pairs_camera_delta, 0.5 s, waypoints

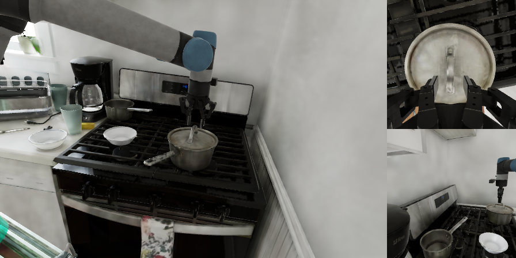R 7 -27 765, -10 91 41, 94 22 -25, 40. Camera 498, 11 -90 -42

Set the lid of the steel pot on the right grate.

position x=-2 y=+11 z=+6 rotation rx=+0.0 ry=+0.0 rz=-0.1 grip=+1
